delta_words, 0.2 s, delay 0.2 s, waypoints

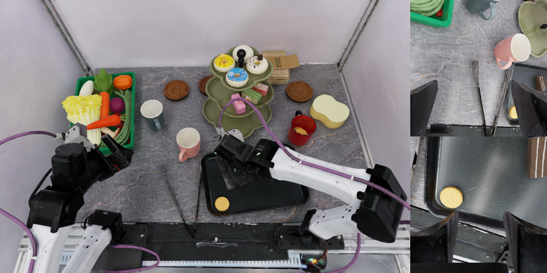R 66 817 324, -16 91 37, 92 0 40, 57. L -288 709 347, 9 55 83, 87 -45 20, 92. Camera 940, -4 86 50, 100 5 0

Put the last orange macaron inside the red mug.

R left 41 down 8 near 31 tipaway 1 ccw 7 open 1 L right 0 tipaway 0
